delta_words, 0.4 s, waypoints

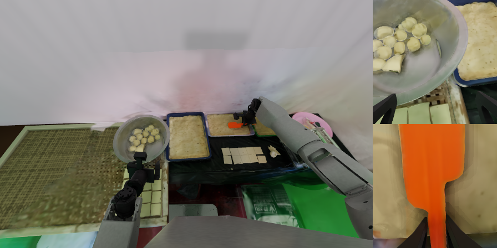R 428 746 502, -1 100 1, 3 -1 100, 21. L -168 597 179, 7 62 79, 100 0 -8, 89. Base. Head 0 56. Camera 785, 1 83 55, 100 -2 0

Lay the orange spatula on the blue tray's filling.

R left 3 up 16 near 5 tipnear 1 close 5 L right 0 tipaway 0 close 1 B500500500
